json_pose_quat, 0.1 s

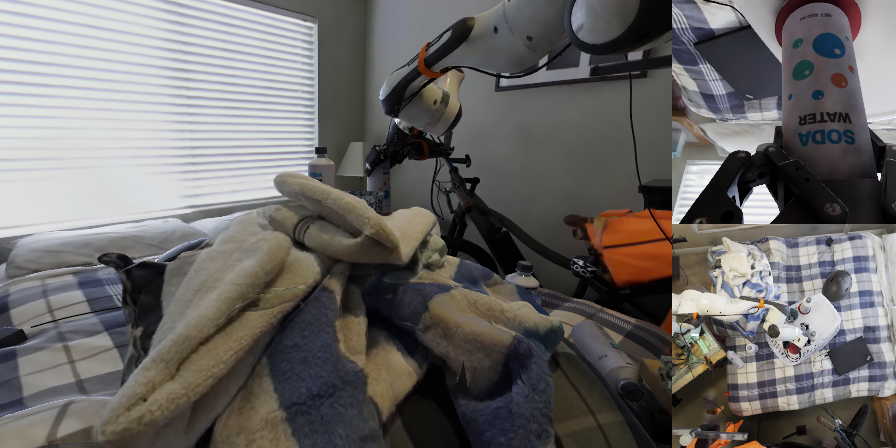R 655 -597 374, 56 -36 -74, 53 85 -1, 66. Camera 439 432 479, 30 -92 -24, -95 -31 1
{"arm": {"position": [0.655, -0.597, 0.374], "rotation": [0.342, 0.255, 0.898, -0.105], "gripper": 0.066}}

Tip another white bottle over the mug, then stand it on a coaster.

{"arm": {"position": [0.654, -0.593, 0.382], "rotation": [0.374, 0.243, 0.887, -0.116], "gripper": 0.025}}
